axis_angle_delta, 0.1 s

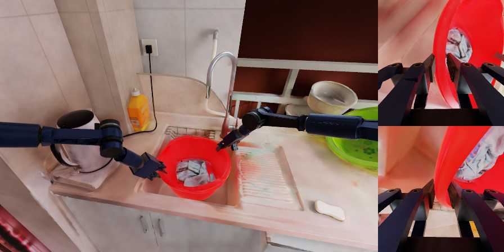R 709 -158 230, 37 37 -85, -53 84 13, 21. L 543 124 233, 44 -31 -84, 44 -74 51, 20. Base. Camera 15 -1 868, 81 1 -58, 0 -100 -1

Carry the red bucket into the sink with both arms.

right position: 0.0 0.0 -1.2; gripper: 0.0
left position: 0.0 0.0 -1.2; gripper: 0.0
base: 0.0 0.0 0.0
